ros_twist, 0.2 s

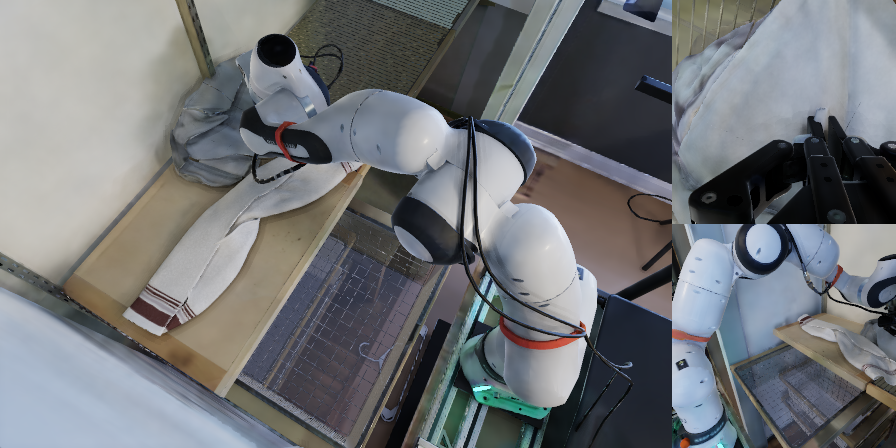R 737 -260 63, 34 -21 -91, -25 92 -31, 10. Camera 247 318 920, 20 -40 -89, -89 -45 0

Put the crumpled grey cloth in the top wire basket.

twist: {linear: {x: -0.023, y: 0.014, z: 0.227}, angular: {x: 0.12, y: 0.04, z: -0.01}}
gripper: {position: 0.000}
